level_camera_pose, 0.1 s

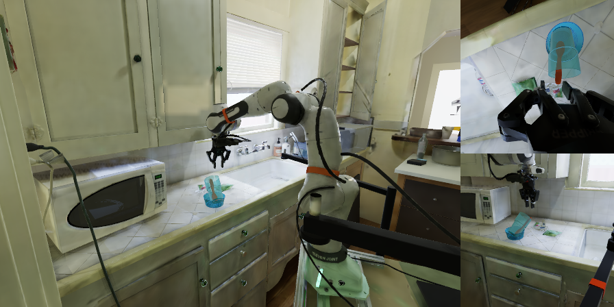R -67 384 1242, -3 100 7, -92 0 -39, 38. Camera 581, 0 24 97, 100 0 0
R483596560497600507408500461038

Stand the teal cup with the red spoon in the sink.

R484602560497600507408500461038
